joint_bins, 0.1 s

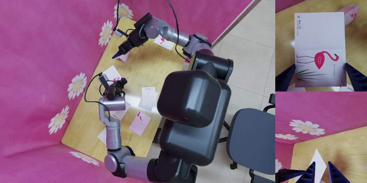R joints -10 -40 -11 -110 -77 64 -69, 449 -225 218, 65 56 -51, 2 -69 -73, 24. L joints -55 26 -46 -100 49 72 55, 394 -90 156, 27 -52 -81, -59 -75 29, 93. Camera 185 85 1193, 6 -16 -99, -94 -33 -1

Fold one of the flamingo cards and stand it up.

119 128 129 139 118 134 130 59 128 128 134 127 127 131 116 212
